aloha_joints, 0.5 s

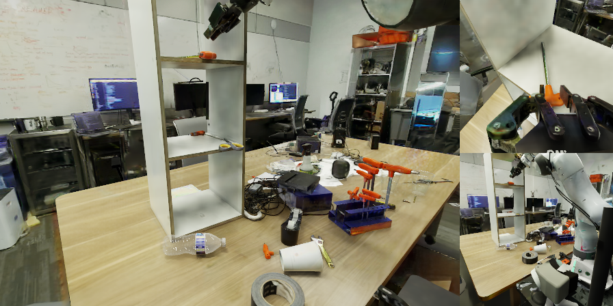R joints 52 31 -84 -74 73 108 120, 761 37 685, 66 40 -63, 53 -84 2, 28. Camera 86 453 536, 78 -56 -28, -59 -81 0
[0.911, 0.549, -1.468, -1.284, 1.282, 1.876, 2.099, 0.34]

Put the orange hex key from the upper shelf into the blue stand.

[0.895, 0.565, -1.464, -1.272, 1.280, 1.880, 2.125, 0.34]
